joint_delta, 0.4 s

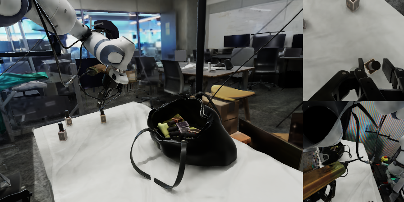R joints 22 42 4 -79 26 108 54, 562 389 107, -37 33 -87, 65 76 1, 36. Camera 317 -473 397, 51 80 -32, 83 -55 -4

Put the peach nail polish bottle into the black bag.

R507533500532500502505501
